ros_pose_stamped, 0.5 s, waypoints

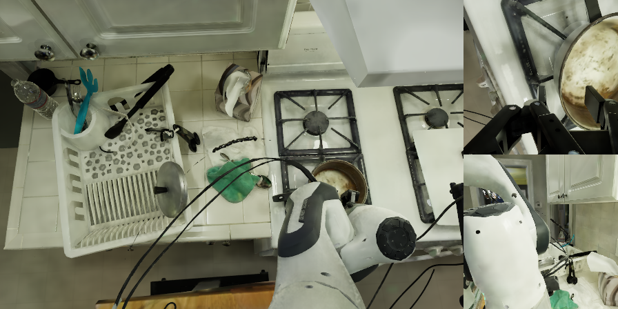R 315 -384 112, 19 -6 -98, 93 -30 20, 47. Camera 254 -98 975, 28 -2 -96, -8 -100 0
pose: {position: {x: 0.3155, y: -0.3837, z: 0.1122}, orientation: {x: 0.804, y: 0.585, z: 0.059, w: 0.083}}
gripper: {position: 0.0468}

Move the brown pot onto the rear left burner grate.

pose: {position: {x: 0.3252, y: -0.3860, z: 0.0584}, orientation: {x: 0.802, y: 0.588, z: 0.060, w: 0.085}}
gripper: {position: 0.0364}
